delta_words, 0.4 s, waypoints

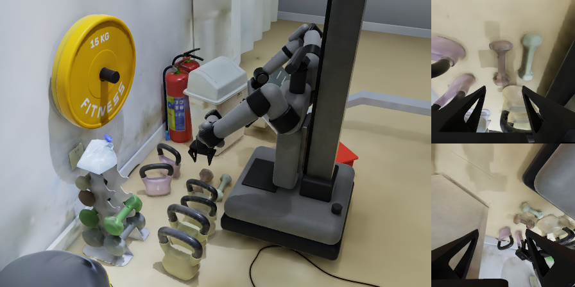R 146 1121 1838, -26 96 -4, 14 0 -99, 89. L -61 1229 1647, 0 100 -4, 93 -1 -37, 70. Camera 1393, 0 56 83, 100 0 0

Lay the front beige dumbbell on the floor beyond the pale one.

R right 0 tipaway 0 open 1 L right 4 down 2 cw 1 tipright 1 close 1
